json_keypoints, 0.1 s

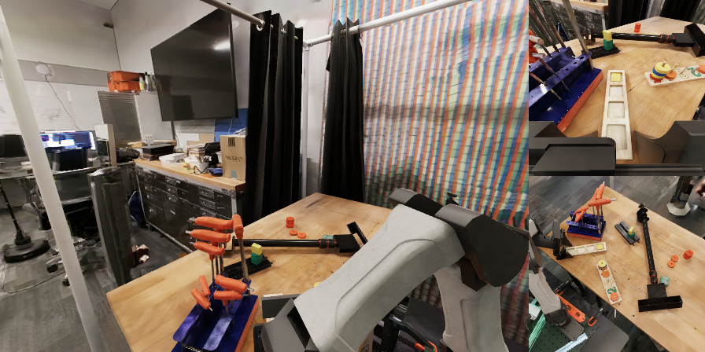R 256 217 14, 65 -52 -55, -63 -77 -1, 69. Camera 62 454 470, 69 -68 -24, -71 -71 -2
{"arm": {"points": [178.0, 279.5, 80.6, 283.7, 251.0, 14.4, 227.6, 182.3, 13.9]}}

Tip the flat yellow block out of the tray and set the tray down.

{"arm": {"points": [178.0, 279.5, 80.6, 276.3, 241.9, 14.3, 235.0, 191.3, 14.0]}}
